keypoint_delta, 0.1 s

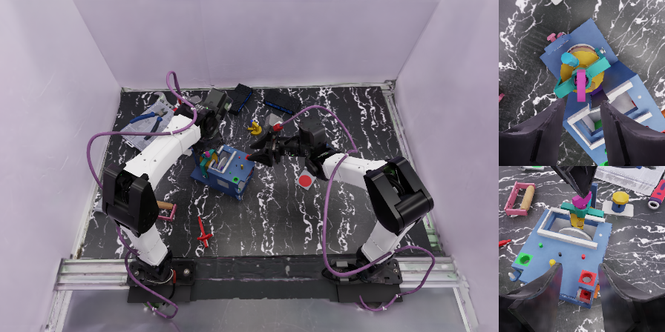R -2 787 505, -98 14 17, 17 1 99, 36. L -145 791 523, -24 86 45, 88 0 47, 35. Camera 962, -1 87 50, 100 1 0

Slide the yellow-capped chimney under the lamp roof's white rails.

R500500500499500495501500504 L498493497505499505496499502
